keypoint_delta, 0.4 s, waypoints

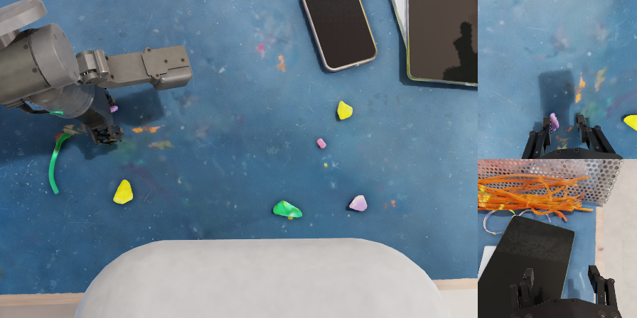R 342 746 342, -21 57 80, 97 1 24, 72. L -202 836 187, 8 100 2, 29 0 -96, 35. Camera 858, -4 99 15, 100 4 0

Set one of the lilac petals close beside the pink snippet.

L495479510502499497499499505
